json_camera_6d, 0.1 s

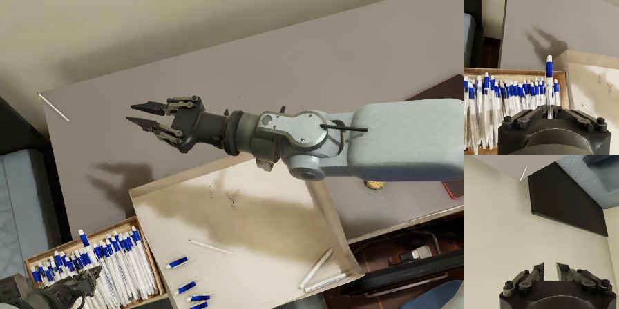R -162 -68 958, -92 -20 33, -31 89 -33, 22. L -254 215 1082, 24 -18 95, 89 -35 -29, 9. Camera 1248, 0 -26 -96
{"right": {"position": [-0.162, -0.068, 0.958], "rotation": [0.231, 0.412, 0.882, -0.311, 0.890, -0.334], "gripper": 0.022}, "left": {"position": [-0.254, 0.215, 1.082], "rotation": [-0.391, -0.918, -0.074, 0.888, -0.354, -0.294], "gripper": 0.009}}

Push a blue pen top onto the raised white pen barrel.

{"right": {"position": [-0.162, -0.068, 0.959], "rotation": [0.229, 0.410, 0.883, -0.310, 0.890, -0.334], "gripper": 0.022}, "left": {"position": [-0.255, 0.224, 1.098], "rotation": [-0.390, -0.921, 0.023, 0.904, -0.387, -0.183], "gripper": 0.000}}
